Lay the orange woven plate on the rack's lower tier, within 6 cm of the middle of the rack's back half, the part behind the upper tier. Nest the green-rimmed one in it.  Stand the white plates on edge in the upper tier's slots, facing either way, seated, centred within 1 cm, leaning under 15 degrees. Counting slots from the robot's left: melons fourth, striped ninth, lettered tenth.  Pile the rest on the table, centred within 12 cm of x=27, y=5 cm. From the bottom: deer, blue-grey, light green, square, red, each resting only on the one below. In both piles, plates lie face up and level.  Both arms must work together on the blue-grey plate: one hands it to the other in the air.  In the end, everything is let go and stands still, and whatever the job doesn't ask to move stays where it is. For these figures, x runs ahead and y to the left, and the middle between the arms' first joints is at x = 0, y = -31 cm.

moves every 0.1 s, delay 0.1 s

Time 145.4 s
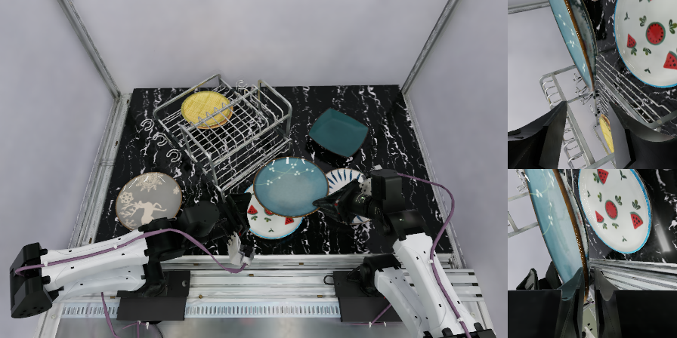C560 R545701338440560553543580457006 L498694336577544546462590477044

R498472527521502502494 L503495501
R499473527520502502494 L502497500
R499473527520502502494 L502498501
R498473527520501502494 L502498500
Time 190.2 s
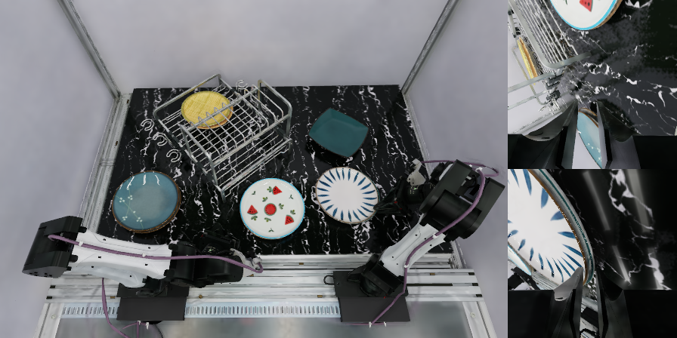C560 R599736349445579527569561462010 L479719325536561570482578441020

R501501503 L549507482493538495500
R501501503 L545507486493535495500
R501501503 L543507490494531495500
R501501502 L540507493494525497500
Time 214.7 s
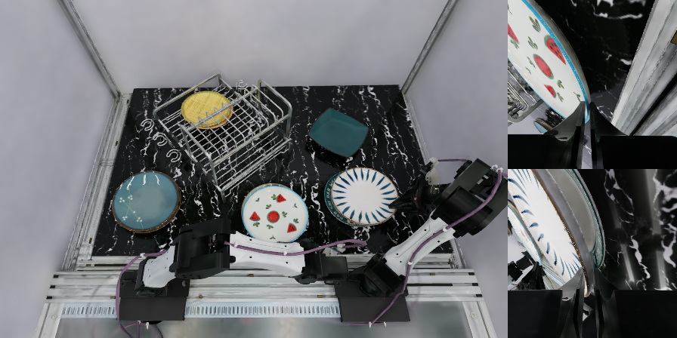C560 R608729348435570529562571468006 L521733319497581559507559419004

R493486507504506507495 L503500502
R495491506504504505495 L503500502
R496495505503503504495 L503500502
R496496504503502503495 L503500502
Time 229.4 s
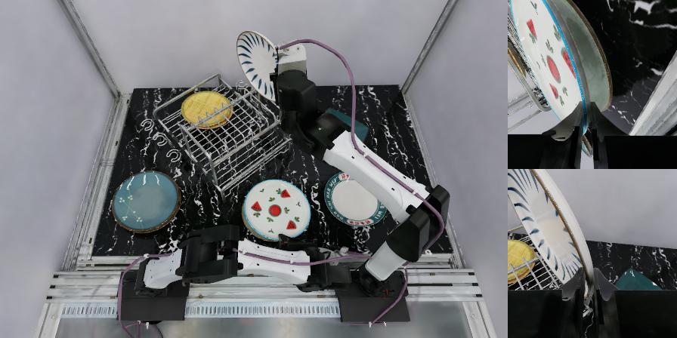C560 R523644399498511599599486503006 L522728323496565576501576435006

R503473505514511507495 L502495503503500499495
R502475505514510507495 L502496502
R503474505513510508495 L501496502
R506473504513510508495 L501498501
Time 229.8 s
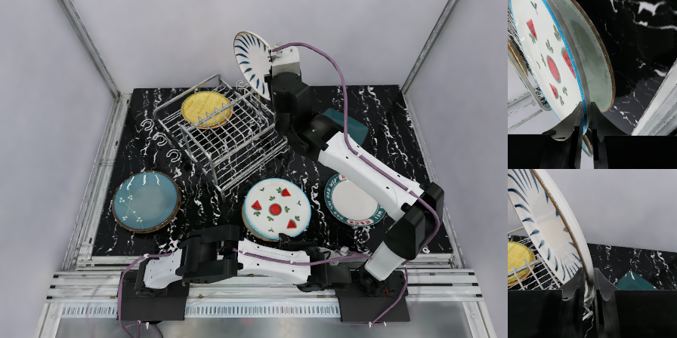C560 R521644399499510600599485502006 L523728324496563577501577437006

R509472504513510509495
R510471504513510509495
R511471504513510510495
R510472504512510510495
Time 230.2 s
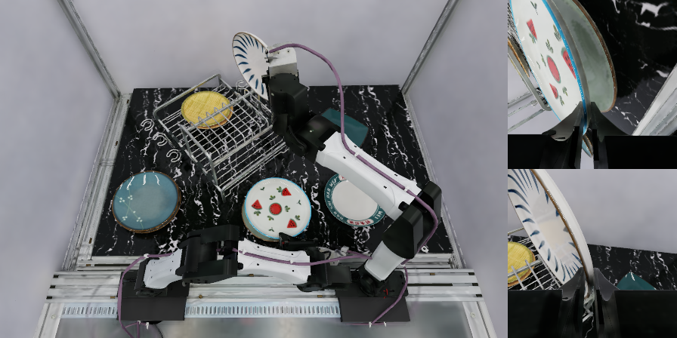C560 R520644399499509600599484502006 L523727324496563578501578437006

R510472504512509509495
R510473504512509509495
R510473503512509509495
R510473503512509509495
R510473504512509510495
R510473504512509510495
R510473503512509510495
R510473503512509510495
R510473503512509510495
R510473504512509510495
R510473504512509510495
R509473503512509509495
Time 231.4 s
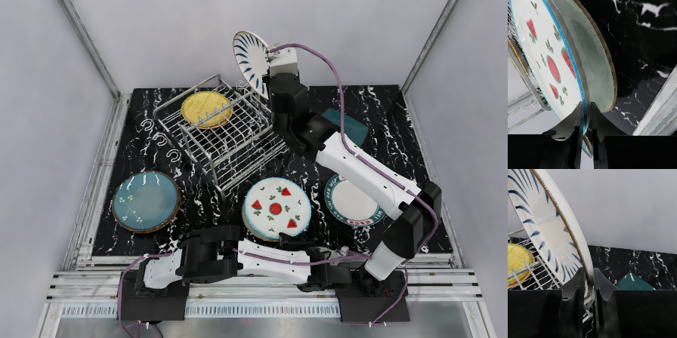C560 R521644400500508600599484501006 L523727324496563578501578437006

R508475503511508509495
R508476503511508508495
R507477503510507508495
R507477503510507508495
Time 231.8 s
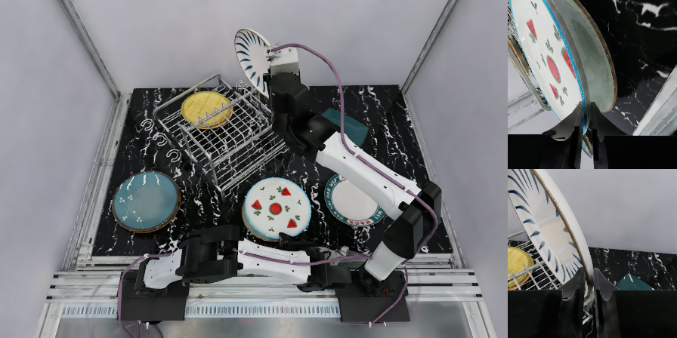C560 R521643400501507600599485500006 L523727324496563578501578437006

R507477503510507509495
R507477503510507509495
R506477503510507509495
R507477503510507508495
R506478503510506506495
R505479503509506503495
R504481503509506500495
R503482503509506498495
R503481503509506500495
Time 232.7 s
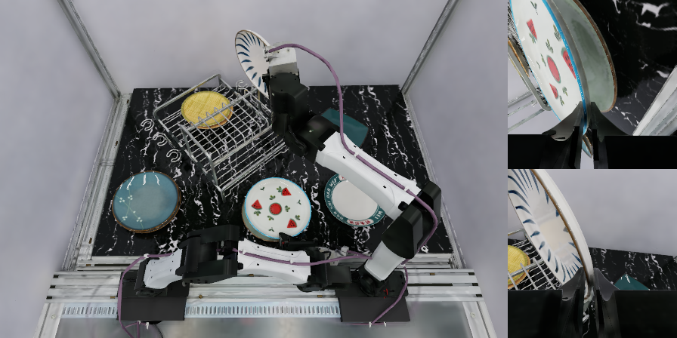C560 R521644400501507600598479500006 L523727324496563578501578437006

R505479503509506503495
R506477503510506506495
R507476503510507507495
R507476503510507508495
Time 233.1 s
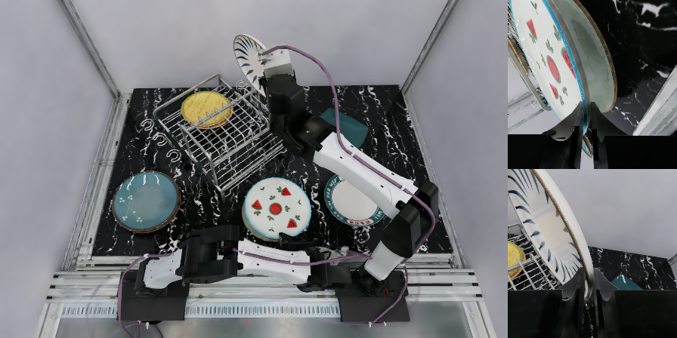C560 R521644400501508600597475501006 L523727324496563578501578437006

R507476503510507508495
R507476503510507508495
R507476503510507508495
R507476503510507508495
R507476503510507508495
R506476502510506508495
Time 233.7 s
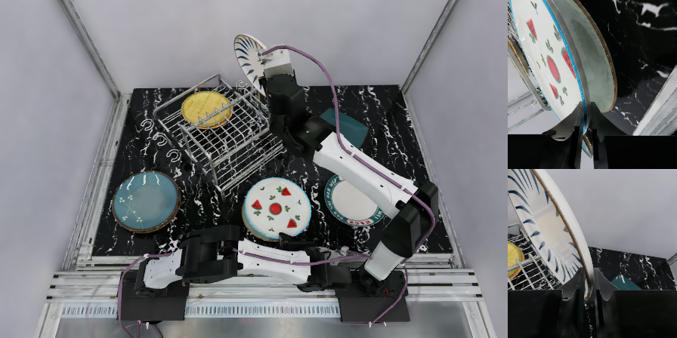C560 R521644400502507600597475500006 L523727324496563578501578437006

R505478502509505508495
R503480501508503507495
R501483501507501507495
R500485501506501506495
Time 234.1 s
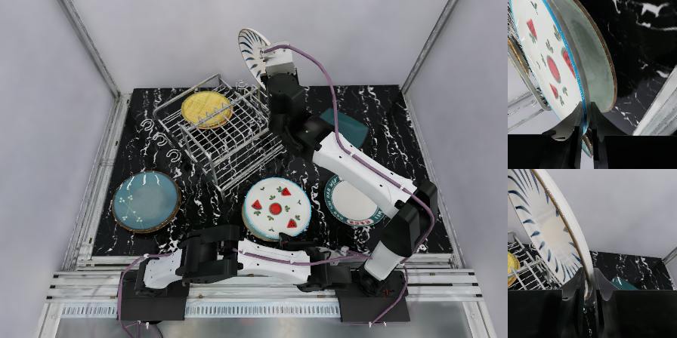C560 R522642400506504600597476495006 L523727324496563578501578437006

R499486501506500506495
R499486501506500506495
R499486501506500506495
R499486501506500505495
R499487501506500505495
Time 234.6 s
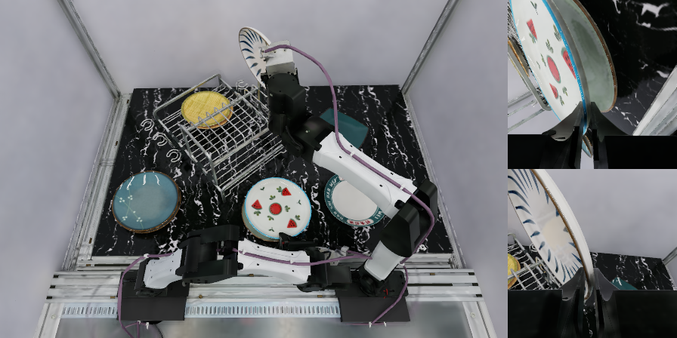C560 R522642400506503600597477495006 L523727324496563578501578437006

R499487501505500505495
R499488501505500505495
R499488501505500505495
R499488501505500505495
R499488500505500505495
R497494500504500504495
R496501500503499503495
R494509499501499501495
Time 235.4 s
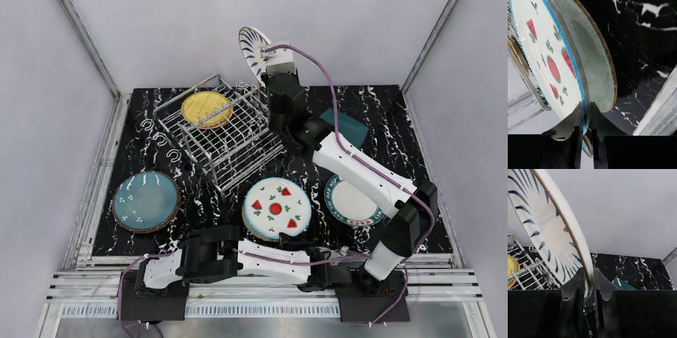C560 R522641400506503600597477494006 L523727324496563578501578437006

R492518499500498499495
R492525500498498497495
R492531500497498496495
R493531500497499496495
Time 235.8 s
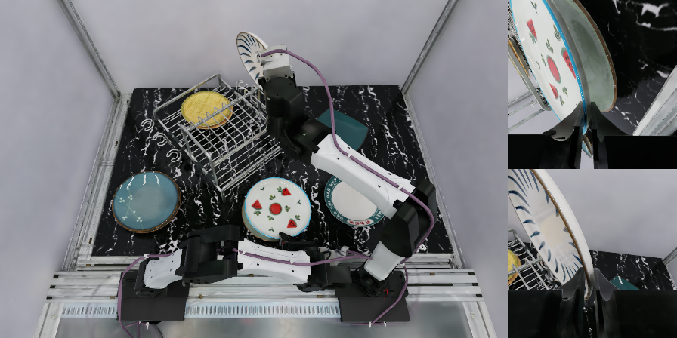C560 R521646400505505600596474496006 L523727324496563578501578437006

R493530500497499496495
R493529500497499496495
R494527501497499497495
R496525501
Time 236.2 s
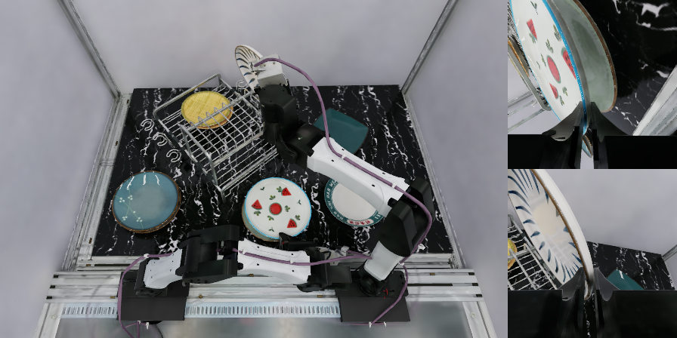C560 R519653399505509599595469499006 L523727324496563578501578437006

R497525500498500500495
R498525500498500503495
R499524500499501506495
R500523501499502510495
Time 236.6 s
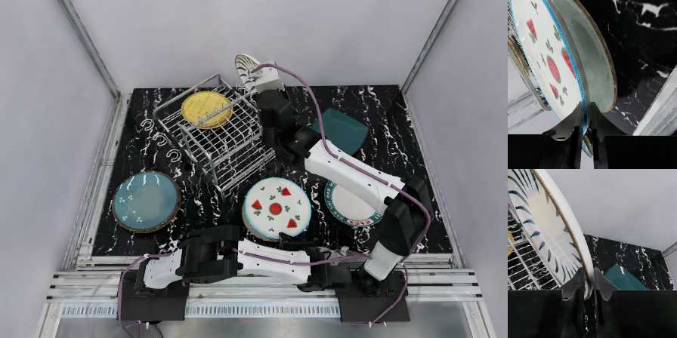C560 R519657399505512599594466500006 L523727324496563578501578437006

R501523501499503513495
R501516501500502513495
R502516502501502514495
R501516502501502514495
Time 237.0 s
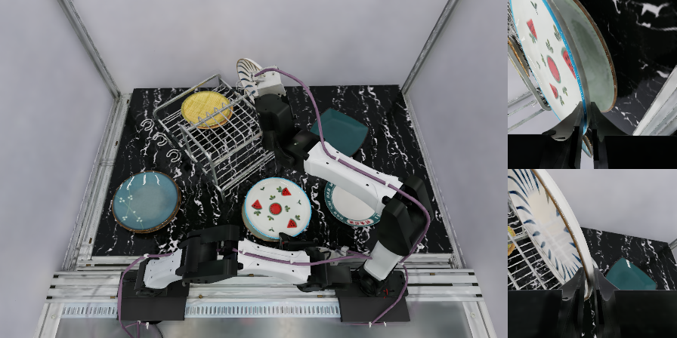C560 R520662399507515599596472498006 L523727324496563578501578437006

R501516502501502516495
R500510501501502514495
R501512501501502515495
R501514501501502515495
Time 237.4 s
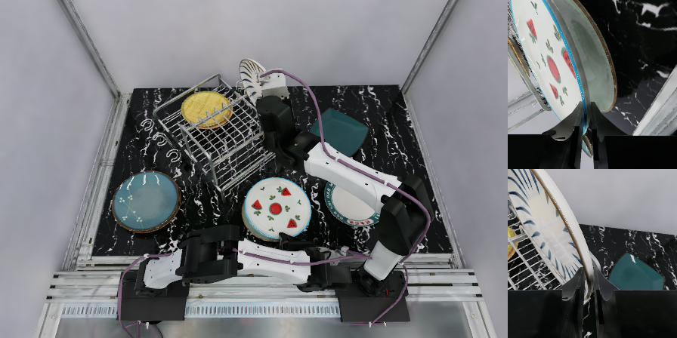C560 R521664399509515598597478495006 L523727324496563578501578437006

R501515501500502515494
R499514500500501514494
R498513499500500512494
R498513499500499510494
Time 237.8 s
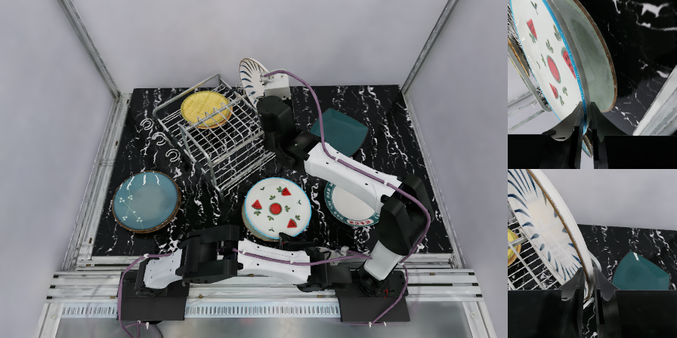C560 R521665399509515598598483493006 L523727324496563578501578437006

R498513499500499509494
R499513499500499509494
R498513499500499509494
R498513499499499508494
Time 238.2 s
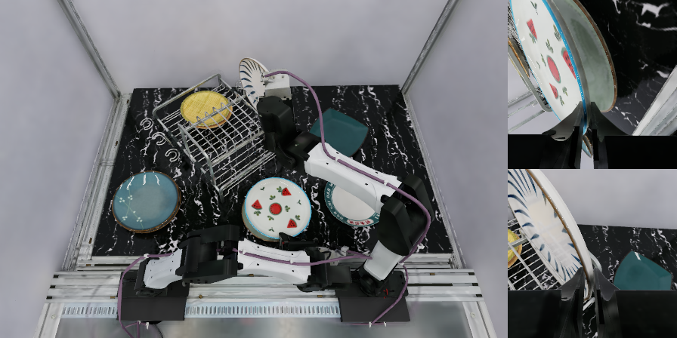C560 R521665399509515598598484493006 L523727324496563578501578437006

R498512499499499508494
R498512499499499508494
R498512499499499508494
R498512499499499508494
R498512499499499508494
R498512499499499507494
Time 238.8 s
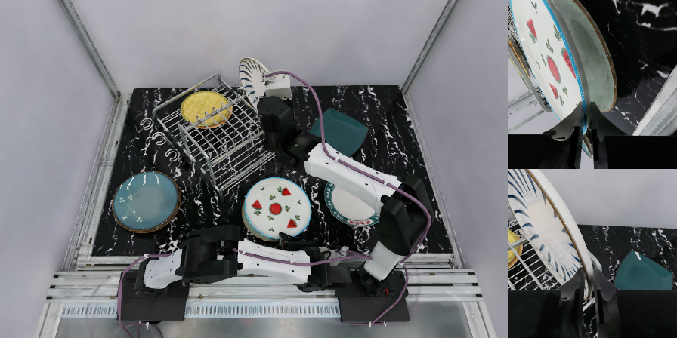C560 R521665399509515598599486493006 L523727324496563578501578437006

R498511498499499506494
R498510499499499503494
R499509499
R499509499
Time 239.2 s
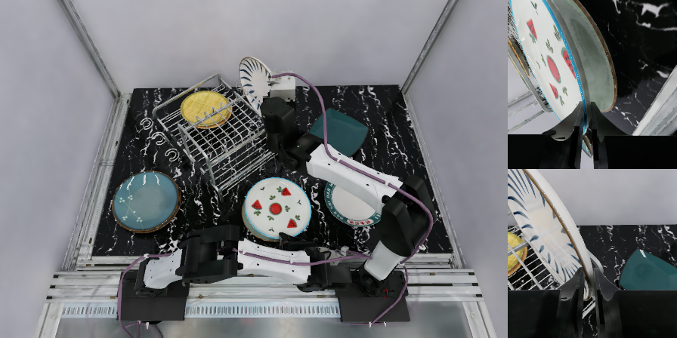C560 R522666400509514599599492492007 L523727324496563578501578437006

R499508499
R499508499
R499508499
R499508499
R499508499
R499508499
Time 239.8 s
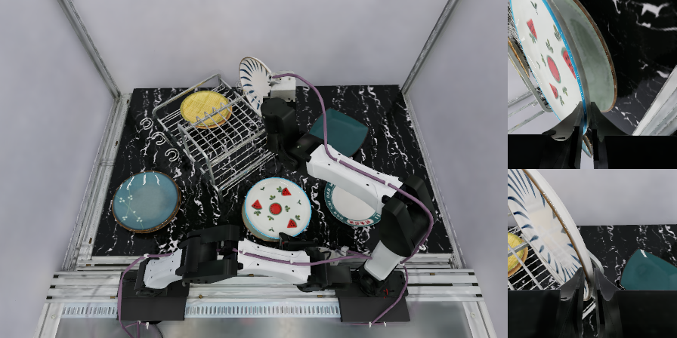C560 R522666400509514599599493492007 L523727324496563578501578437006

R499507499
R499507499497499498494
R499507499497499498494
R499507499497499498494
R501507500497499498514
R503507501497499498510
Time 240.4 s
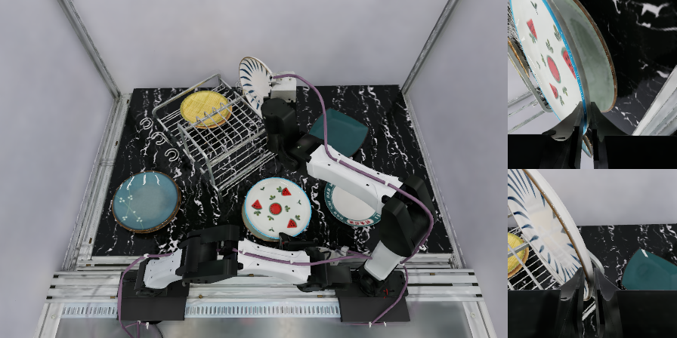C560 R522666400509514599599494492007 L523727324496563578501578437006

R504507503497499497509
R507507503497500494500
R506506497497500493500
R506505491497500493500
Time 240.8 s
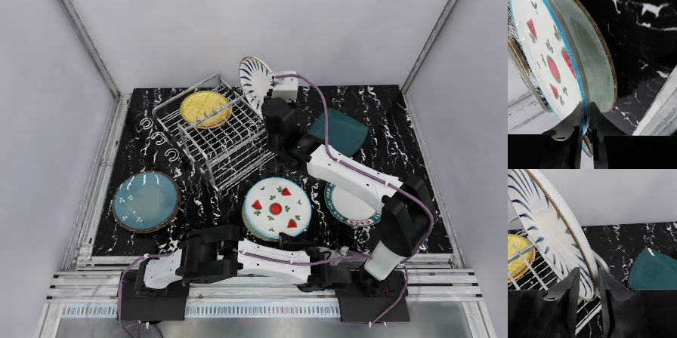C560 R521666400507514599600499493017 L523727324496563578501578437006

R505504483497500492500
R505503477497500491500
R504501472497500491500
R505502471497501490500
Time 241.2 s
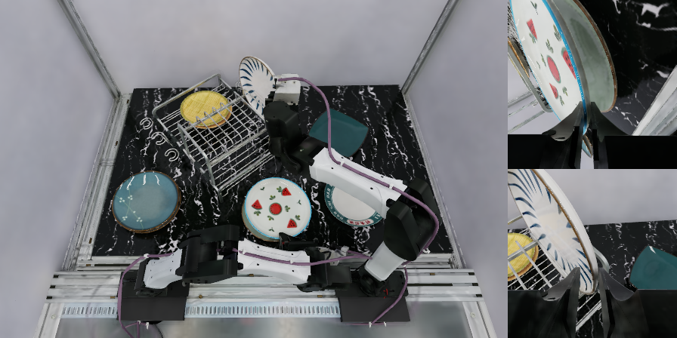C560 R521665397506513599600501494017 L523727324496563578501578437006

R506504478496502490500
R509508481495503488500
R512511485495504487500
R512513484494504486500
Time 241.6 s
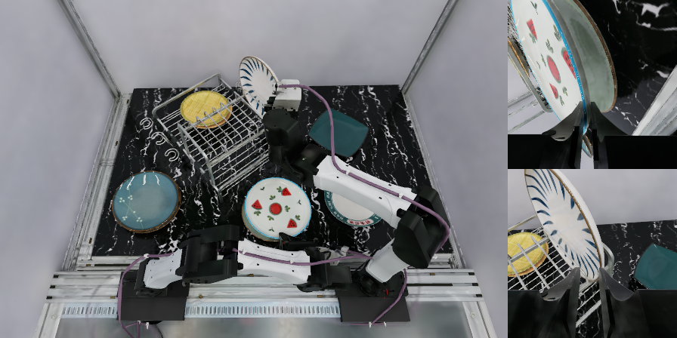C560 R519662390503512599600504496017 L523727324496563578501578437006

R511512484495504486500
R511510486495504487500
R512511486495504487500
R512511487495504486500
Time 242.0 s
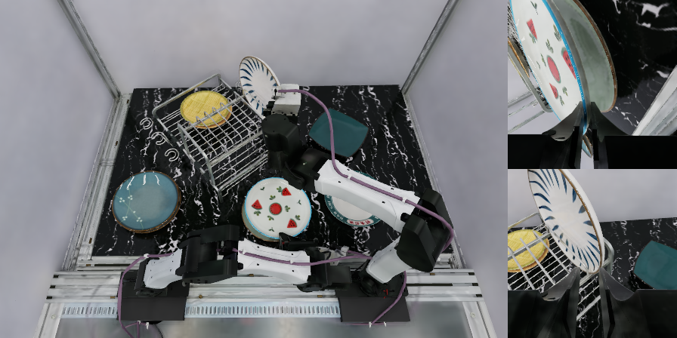C560 R518662387503512599600504496017 L523727324496563578501578437006

R513512487495504486500
R512511490495504486500
R513513493495504486500
R513512495495503486500
